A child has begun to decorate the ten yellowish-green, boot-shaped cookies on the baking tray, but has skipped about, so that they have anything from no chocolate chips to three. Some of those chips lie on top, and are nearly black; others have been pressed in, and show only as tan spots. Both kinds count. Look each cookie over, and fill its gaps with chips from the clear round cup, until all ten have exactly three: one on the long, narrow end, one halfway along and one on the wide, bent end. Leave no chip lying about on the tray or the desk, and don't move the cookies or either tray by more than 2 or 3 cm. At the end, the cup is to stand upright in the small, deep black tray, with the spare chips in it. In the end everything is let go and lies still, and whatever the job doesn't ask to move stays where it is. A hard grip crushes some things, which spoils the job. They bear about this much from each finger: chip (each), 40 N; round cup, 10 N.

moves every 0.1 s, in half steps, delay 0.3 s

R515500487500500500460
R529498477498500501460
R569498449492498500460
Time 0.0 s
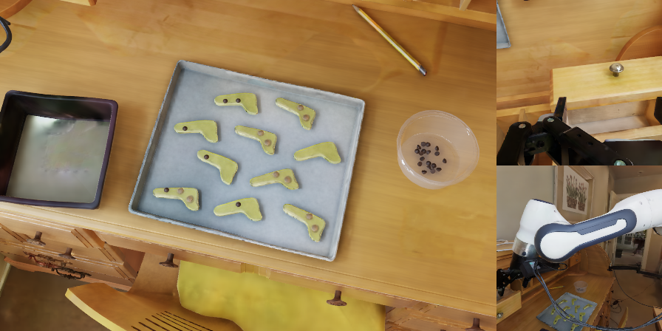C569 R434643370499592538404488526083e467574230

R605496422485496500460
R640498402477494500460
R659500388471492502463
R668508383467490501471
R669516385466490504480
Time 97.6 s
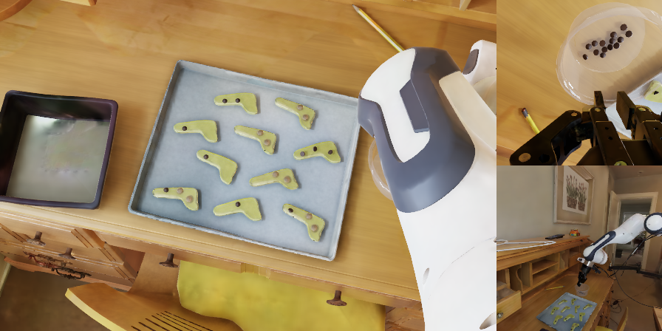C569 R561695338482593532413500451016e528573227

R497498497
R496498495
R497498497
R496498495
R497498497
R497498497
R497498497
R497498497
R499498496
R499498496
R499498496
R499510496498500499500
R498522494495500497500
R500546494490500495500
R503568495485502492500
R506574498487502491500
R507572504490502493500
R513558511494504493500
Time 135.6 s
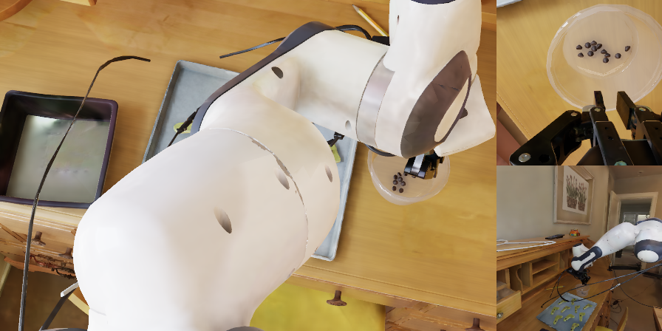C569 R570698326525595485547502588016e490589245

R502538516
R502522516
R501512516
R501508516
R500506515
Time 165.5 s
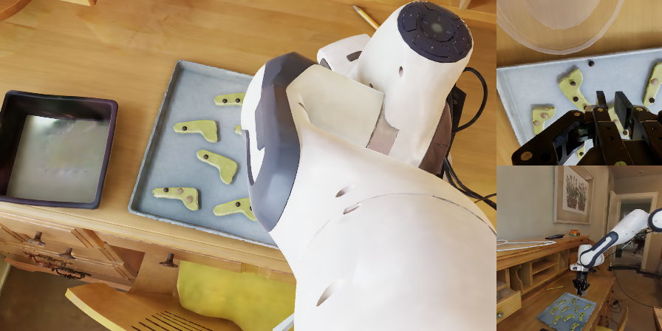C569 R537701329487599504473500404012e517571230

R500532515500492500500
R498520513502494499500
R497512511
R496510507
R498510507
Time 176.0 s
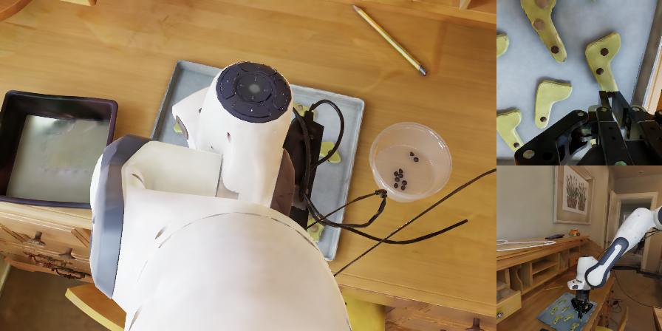C569 R495707316486599502481499402007e504565228

R502508508
R502506508502500499514
R502504508502500499510
R502488508502500499509
R502474506
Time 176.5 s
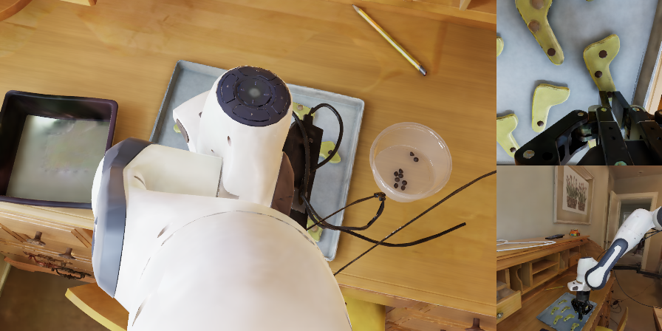C569 R495709316486599502481499402011e504565228

R523456508
R544440508
R589432512499498502500
R625432516497496505500
R651440519498496507500
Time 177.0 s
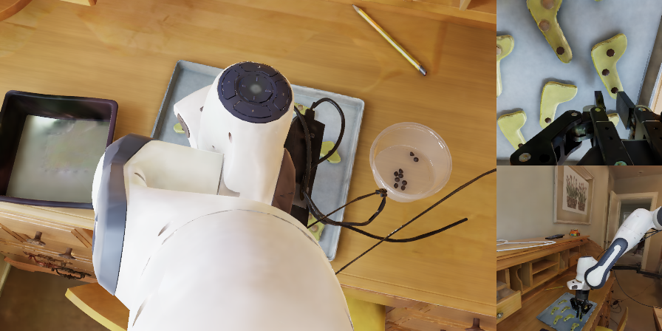C569 R498705319487599504480501402016e506565227

R662450522498496509500
R661460525498496509500
R656466530498494509500
R652476536498494509500
R651482540499494511500
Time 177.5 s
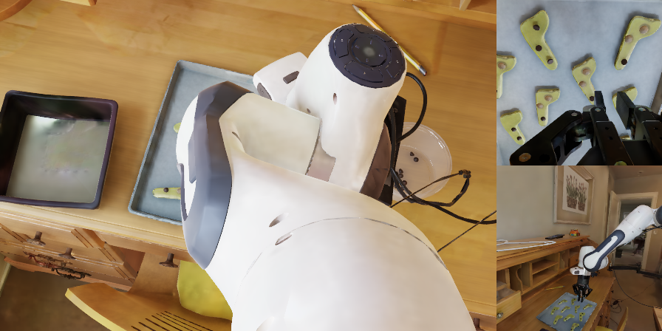C569 R524695322484599505479501402016e514564225

R633496537498494509500
R616506535498494507500
R574522527497494505500
R539532520497494503500
R512528513499494502500
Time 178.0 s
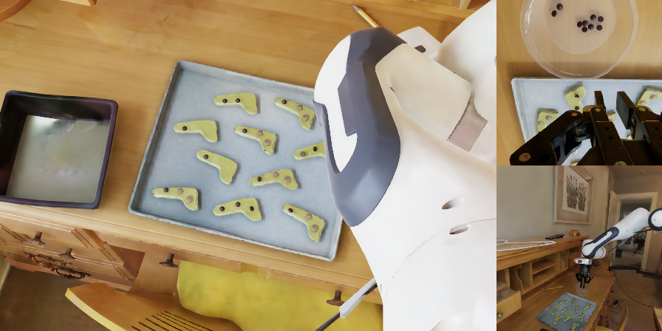C569 R552691327480598505479501402016e524570227

R502516508498494501500
R499504504498494501500
R499496504498494501500
R499496502498494501500
R498496501498494501500
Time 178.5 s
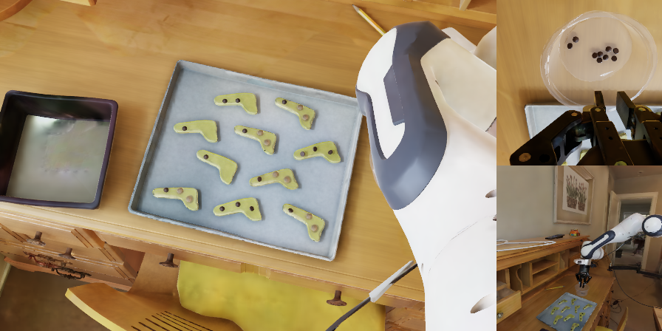C569 R557696329479598505479501402016e528576230

hold
hold
hold
hold
hold
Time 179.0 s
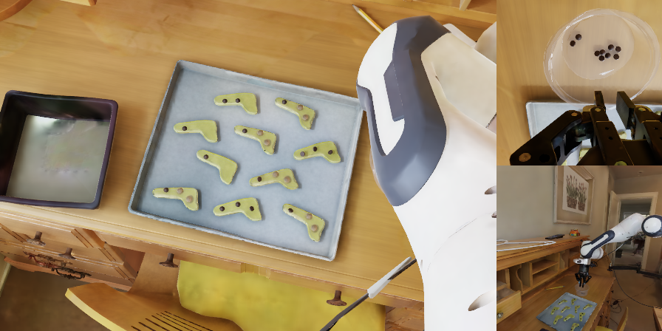C569 R557695330479598504482500402016e528576230

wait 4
R501512502
R502524501
R505546503
R508566506
R509568508
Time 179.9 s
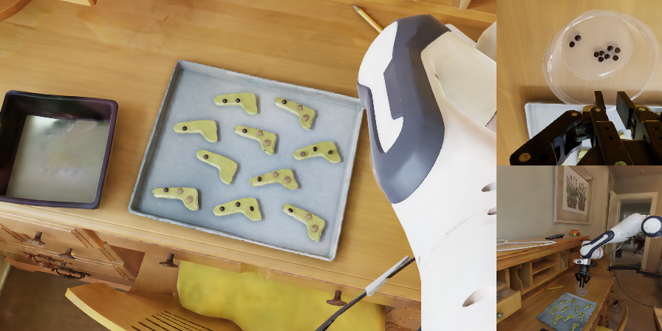C569 R557696329478598503482499402016e528578231

R507564510
R506548513
R506532513
R506516513
R505506511
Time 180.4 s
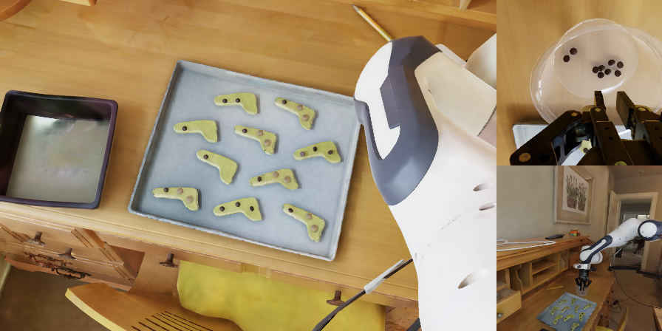C569 R557707329478597502482498402016e529582233

R505502511
R505502509
R502502508
R502502508
R502502506
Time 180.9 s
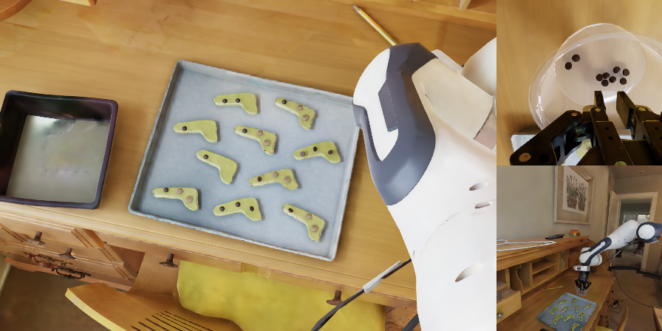C569 R557708329478597502482498402016e530584234

hold
hold
hold
hold
hold
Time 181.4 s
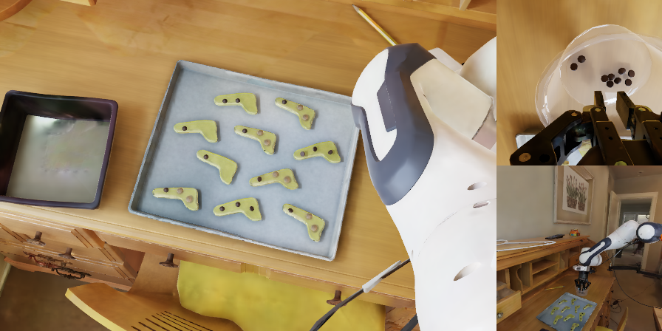C569 R558709330479598504482500402016e530584234

R497504497
R497506497
R497508497
R497510497
R497508497
R498508499
R501506498
R505502496
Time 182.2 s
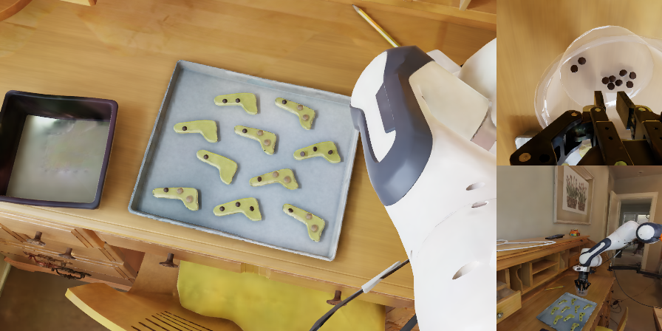C569 R558710330479598504482500402016e530584235

R510500497
R512500497
R510500497
R508500498
R506502498
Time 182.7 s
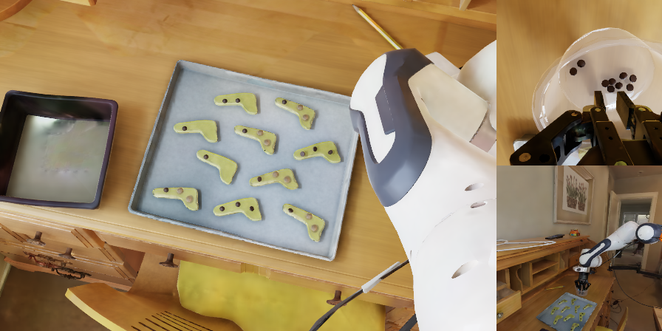C569 R558711330479598504482500402016e530585235

R504504501
R504504501
R504504501
R502502501
R502502501
hold
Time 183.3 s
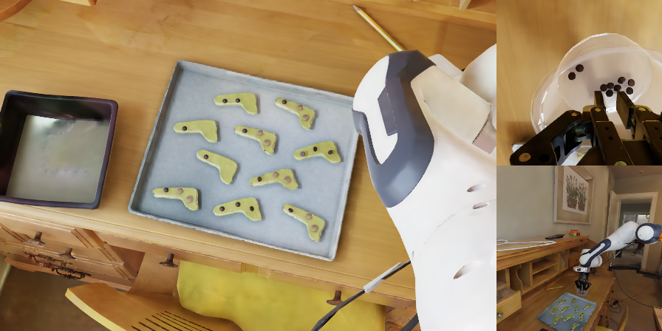C569 R559711330479598504482500402016e530585235

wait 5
R498502501500500500484
R498502501500500500484
R498502501500500500487
R498502499500500500494
R498502499500500500493
R498502499500500500493
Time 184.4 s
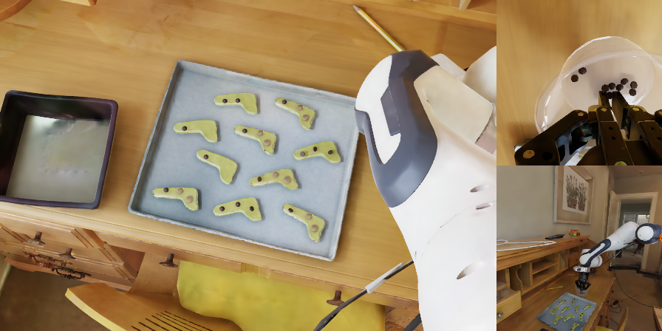C569 R559711330479598504482500402006e530585235

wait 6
R498486499
R499468498
R499432498
R501394496
R481378499
R458374499
R410406505496514501493
R372440510494524500493
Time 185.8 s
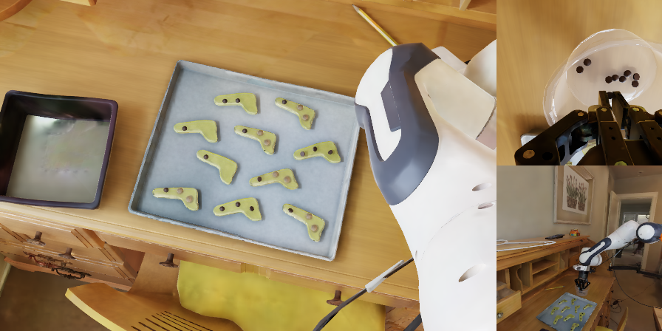C569 R558702333479598506483502402006e528582234

R340472515493534498493
R329490520495540497493
R328496524496546495494
R336496522496548495493
R345496524496548495493
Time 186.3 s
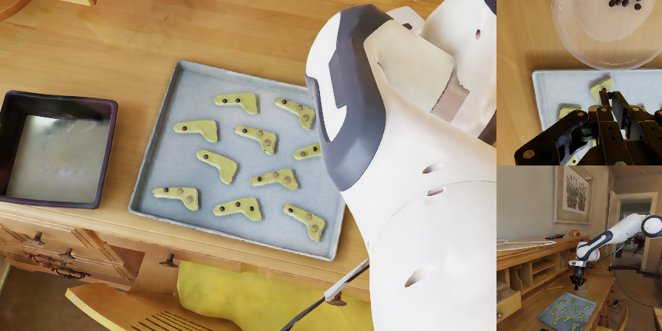C569 R533697339479597507470501405006e519576234

R351494524496548495493
R363502525497544497493
R371510529499540496493
R410526522499528496493
R445538518499520496493
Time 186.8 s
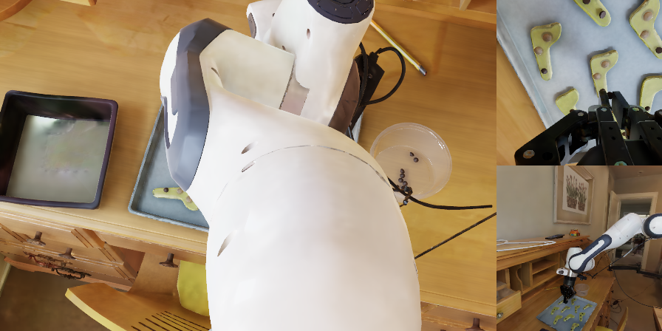C569 R500700346481598511447499415006e507577237

R485536513499514496494
R508528514501510496493
R517512516501508496493
R515496516501508496493
R511486516501506496494
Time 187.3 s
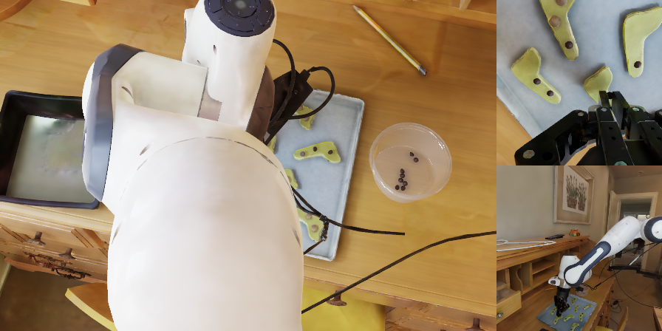C569 R488709346483598511441499419006e500580240

R508482514501506498493
R510482514501506498493
R510484512501506496493
R507486509
R501488504
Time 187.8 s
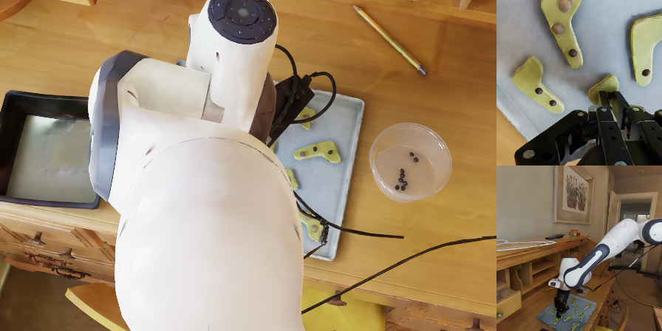C569 R490709348483598512440499420006e500581241

R498492499
R501494496
R502496493
R504496493
R502496493
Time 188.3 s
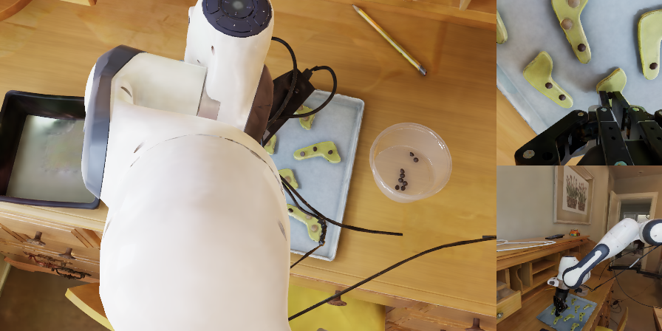C569 R490708349485598513438501421006e498581241

R500496494
R499496496
R499498496
hold
hold
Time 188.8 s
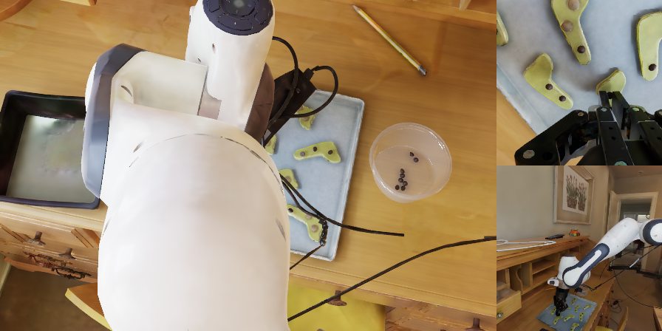C569 R490707349485598512438501421006e498581241

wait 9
R500504500
R500510500
R500512500
R501512502
R499510504
R500510506
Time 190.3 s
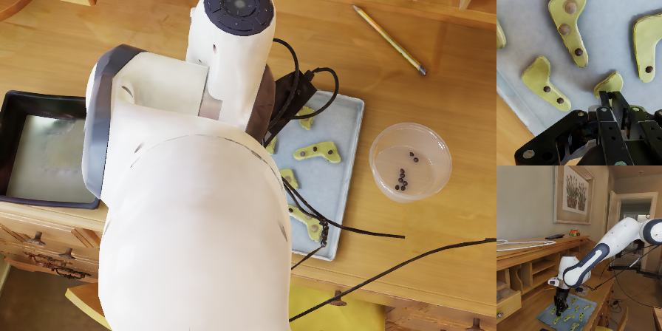C569 R490708348485598511438500422006e499581241

R498508507502498501514
R498508507502498501510
R500490508502498501509
R500474508
R529454500502502499500
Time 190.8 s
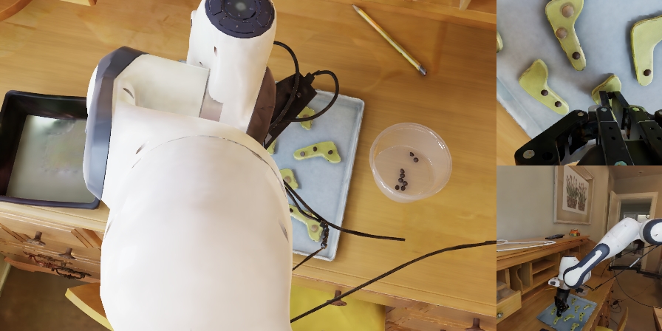C569 R490708347485598511438499422016e499580241

R558440492502506499500
R609440475498518499500
R647446460495528497500
R673456450495536497500
R678464447493540496500
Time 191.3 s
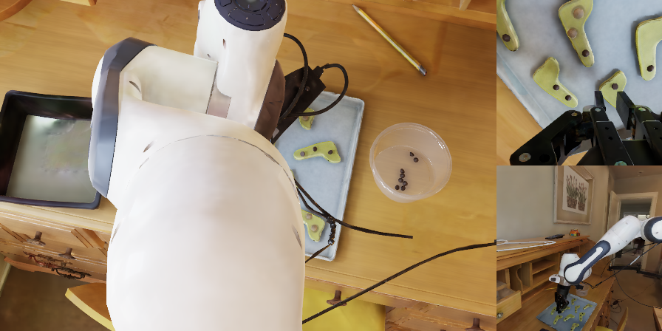C569 R499701348486598514434501425016e502577238

R674468446493542498500
R671470449493544498500
R667472452493544498500
R668474454493544498500
R649482459493532498500
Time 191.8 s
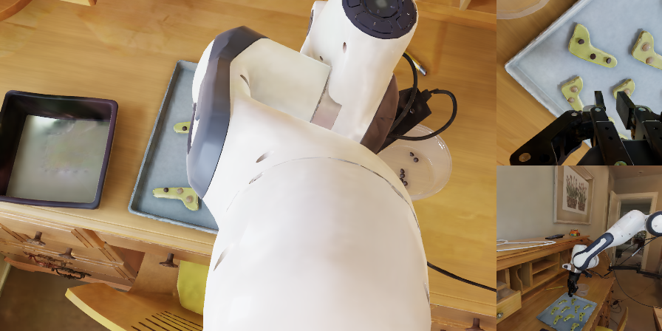C569 R534695339491599514418501443016e510571233

R632492468496522499500
R587508485498512499500
R552522500
R522524510
R507522517
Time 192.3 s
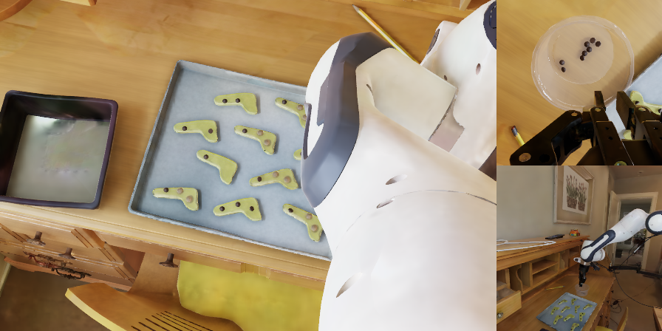C569 R560692331494599513409500458016e516570230

R506516521
R507510523
R507506525
R507506523
R506506521
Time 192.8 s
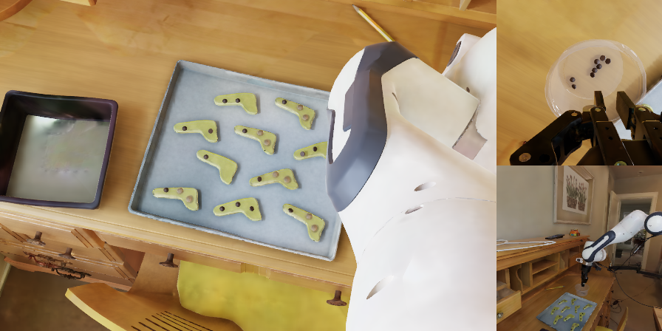C569 R561694329494599512409499459016e518571230

R506508513
R506506507
R504502501
R503498497
R501496496
